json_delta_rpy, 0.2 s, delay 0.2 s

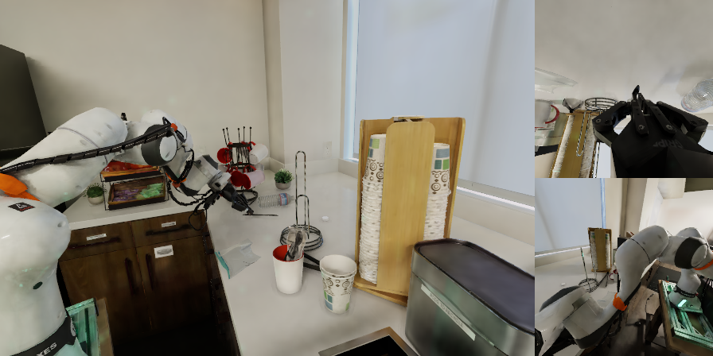R 689 381 60, 50 -47 -73, 70 72 1, 10. Camera 144 -561 511, 55 80 -26, 82 -58 -5

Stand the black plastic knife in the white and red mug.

{"arm": {"position": {"x": -2.0, "y": -1.8, "z": 2.3}, "rotation": {"roll": 0.0, "pitch": 0.5, "yaw": 0.4}, "grip": 0.00}}
